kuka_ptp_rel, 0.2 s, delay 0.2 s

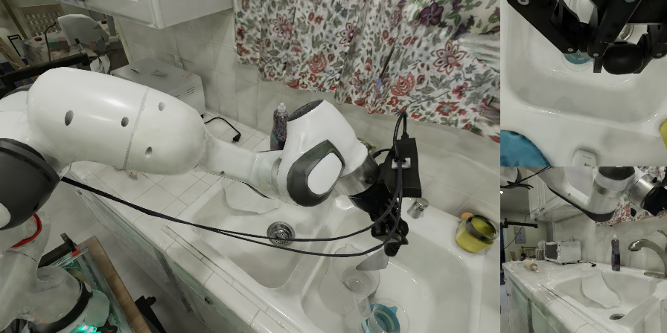R joints -34 21 -5 -96 -42 152 -118, 606 -526 217, 26 -66 -70, 93 37 0, 35. Camera 187 -490 687, 51 50 -70, 70 -72 0

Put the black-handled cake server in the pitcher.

PTP_REL {A1 1.11, A2 1.82, A3 -1.66, A4 -0.90, A5 -2.92, A6 2.27, A7 3.87}
GRIP(0.0)
